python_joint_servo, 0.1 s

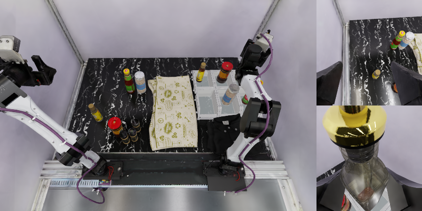R joints -10 101 79 17 28 2, 518 -482 297, 78 -63 -6, -63 -78 -1, 65. L joints 55 82 127 -78 57 28, 249 439 475, 95 -9 -30, -9 -100 1, 86. Camera -189 13 951, 51 1 -86, 0 -100 -1
right.servo_j([-0.182, 1.765, 1.383, 0.301, 0.494, 0.041])
right.gripper.move(0.065)
left.servo_j([0.959, 1.430, 2.220, -1.358, 0.990, 0.484])
left.gripper.move(0.086)

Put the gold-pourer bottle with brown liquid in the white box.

right.servo_j([-0.190, 1.796, 1.348, 0.331, 0.543, 0.048])
right.gripper.move(0.025)
